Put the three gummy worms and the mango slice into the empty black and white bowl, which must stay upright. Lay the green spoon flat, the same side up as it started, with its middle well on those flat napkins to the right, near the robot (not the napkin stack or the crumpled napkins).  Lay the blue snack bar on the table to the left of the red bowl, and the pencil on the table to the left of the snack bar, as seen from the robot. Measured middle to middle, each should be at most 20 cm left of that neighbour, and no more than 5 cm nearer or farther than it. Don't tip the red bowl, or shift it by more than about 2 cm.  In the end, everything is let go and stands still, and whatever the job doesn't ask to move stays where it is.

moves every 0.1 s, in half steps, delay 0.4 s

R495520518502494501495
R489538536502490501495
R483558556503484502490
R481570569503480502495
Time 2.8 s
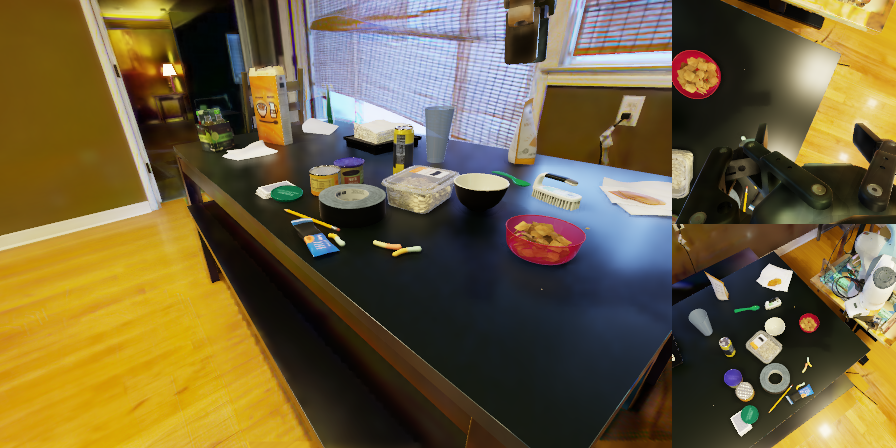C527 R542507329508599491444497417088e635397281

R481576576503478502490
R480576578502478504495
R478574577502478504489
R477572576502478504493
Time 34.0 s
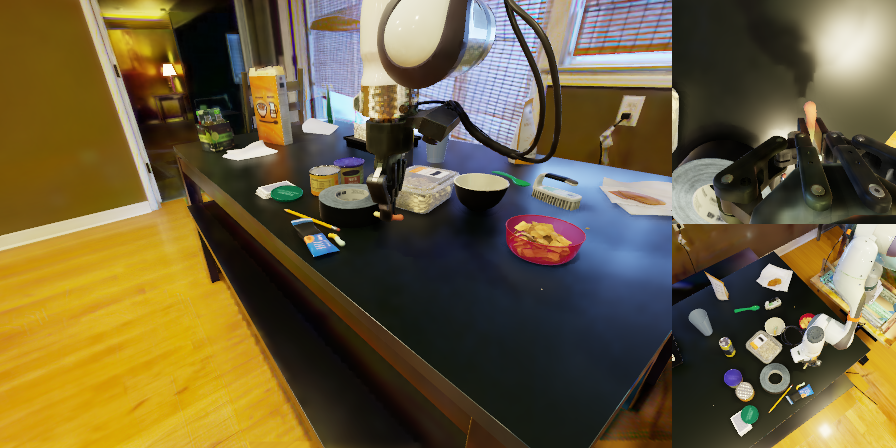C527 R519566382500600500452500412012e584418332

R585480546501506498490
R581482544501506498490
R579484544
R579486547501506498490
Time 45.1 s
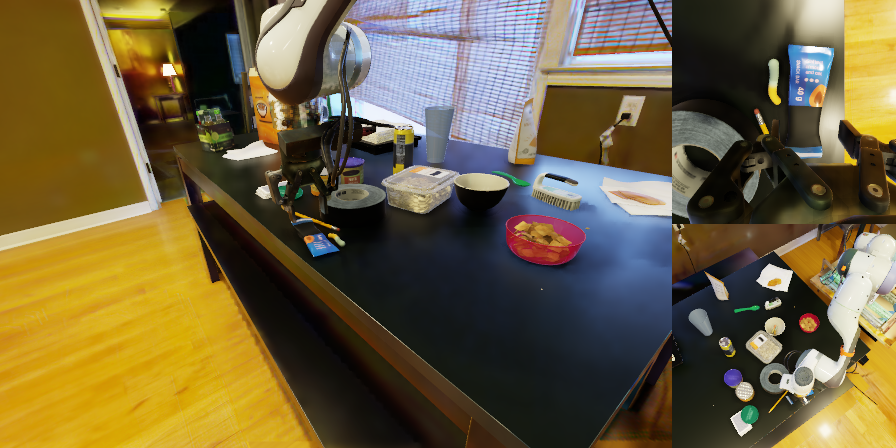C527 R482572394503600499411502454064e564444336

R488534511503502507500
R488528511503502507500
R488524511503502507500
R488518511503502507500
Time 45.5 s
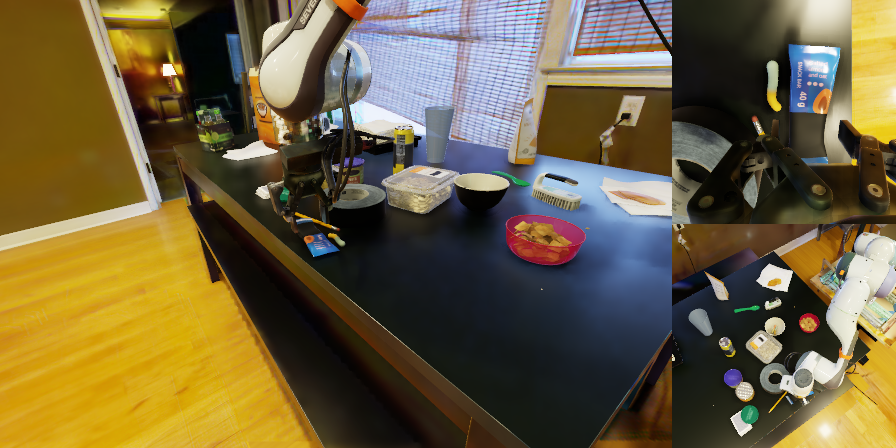C527 R482577394503600499411502455064e562447337

R488514511503502507500
R490510512503502507500
R491506511503502507500
R491506511503502507500
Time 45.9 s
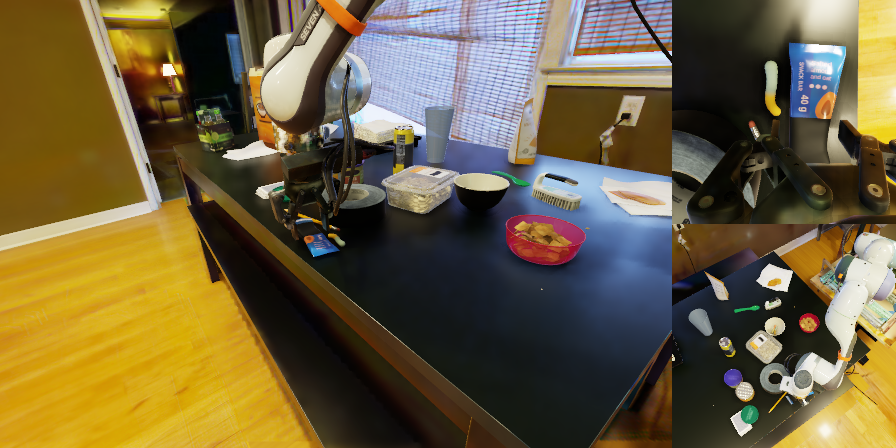C527 R482581394503600499411502455064e562450337

R491504511503502507500
R491504511503502507500
R493506507
R496504502501502503460
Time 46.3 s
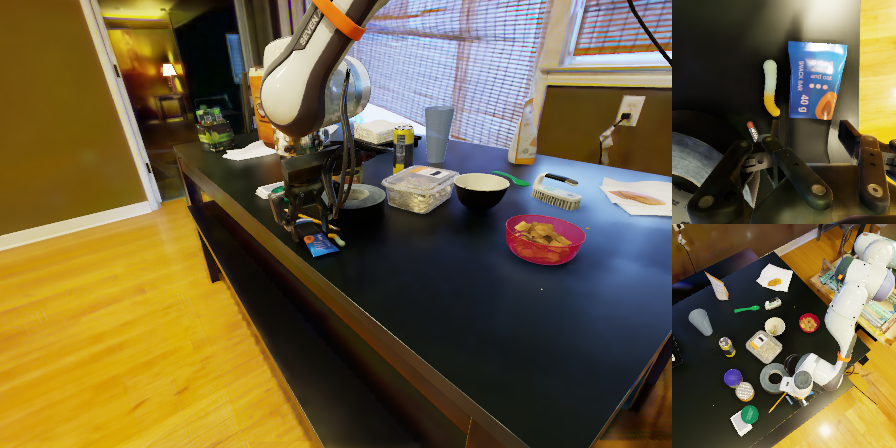C527 R482581394503600499411502455064e561451337

R498504499501500503460
R498502499500498500460
R501500498500498500460
R502476497500498500460
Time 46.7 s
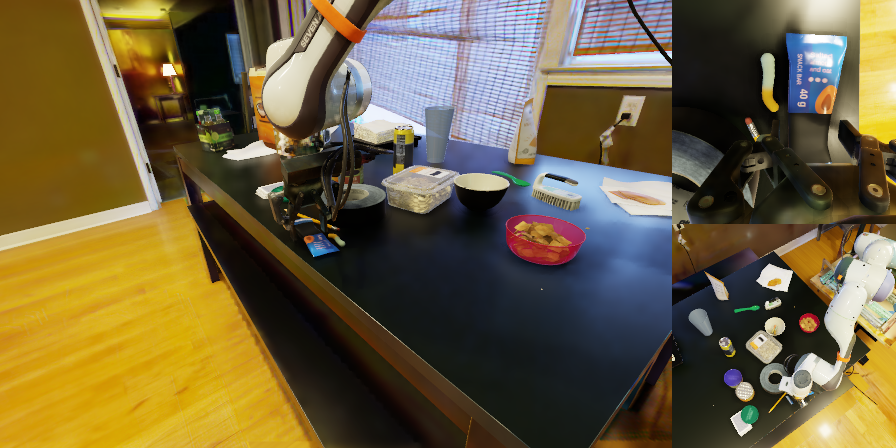C527 R481582395501600500410500456063e561451337

R502450497500498500460
R504416498500498500460
R507386497
R515404491
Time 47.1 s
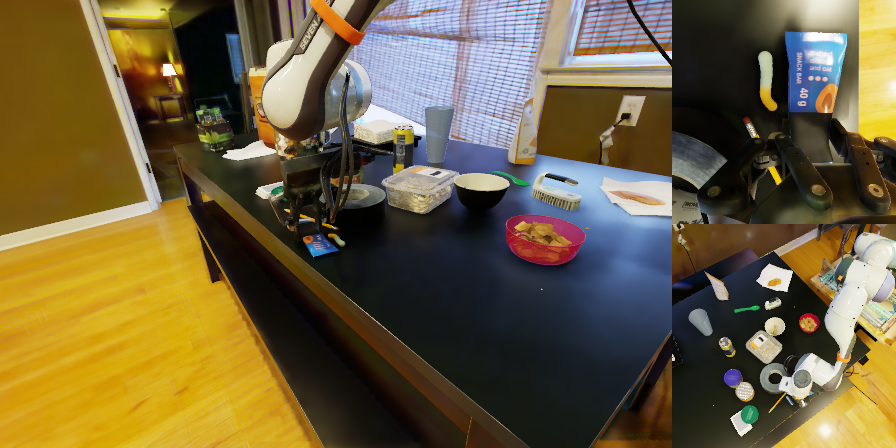C527 R480582396500600500410500457044e561451337

R524434485494498494490
R529466481494498494490
R529486481494498494490
R528492483494498494490
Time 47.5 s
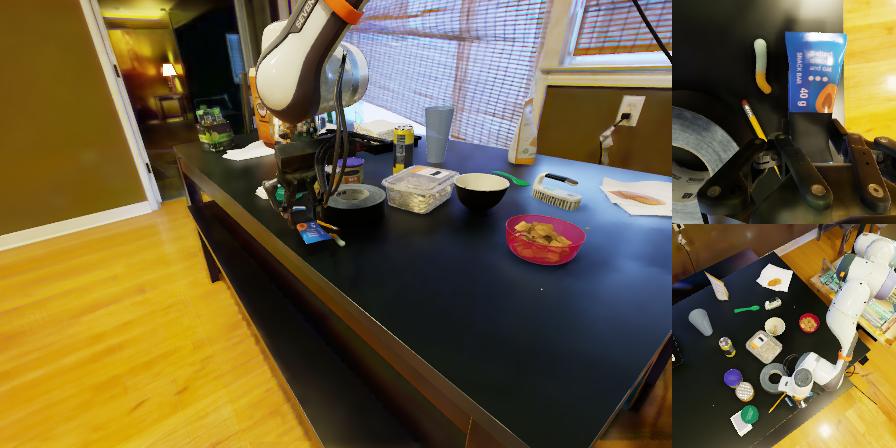C527 R477574397497600502410499457044e562448336

R524488485494498494490
R520486487496498495490
R513484492
R508488496
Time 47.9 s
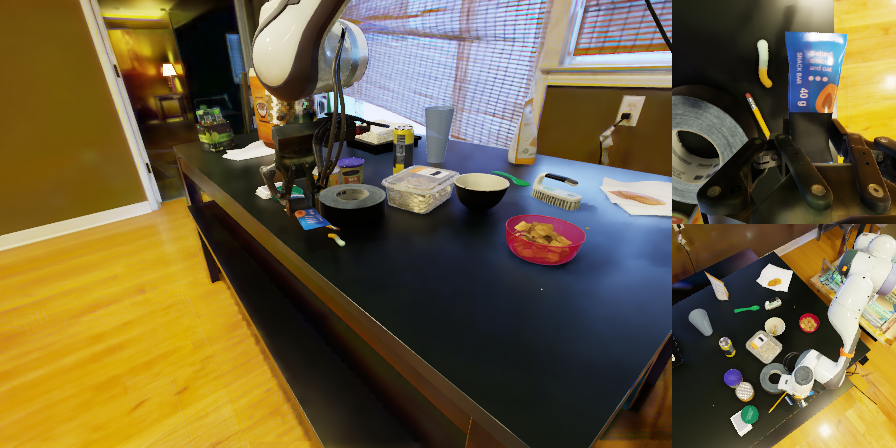C527 R478569397498600502410499457044e563444335

R504496498
hold
R499504502
R498504503
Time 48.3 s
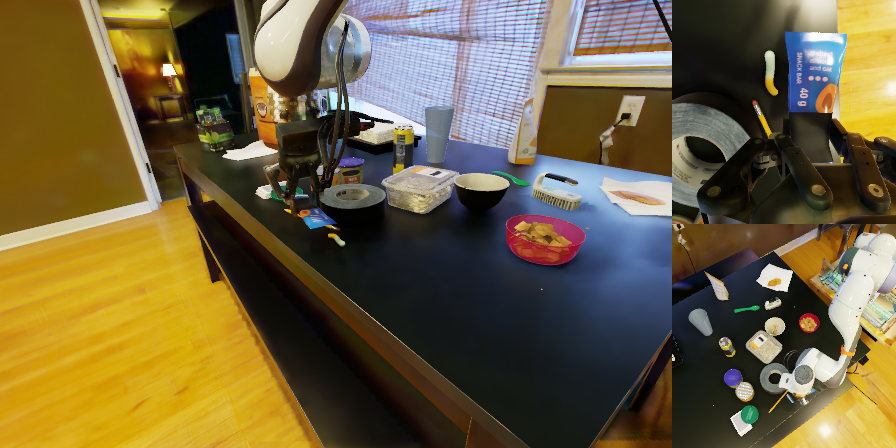C527 R480567395500600500410500456044e564442335

R496504502
R495504504
R495504504
R495504504
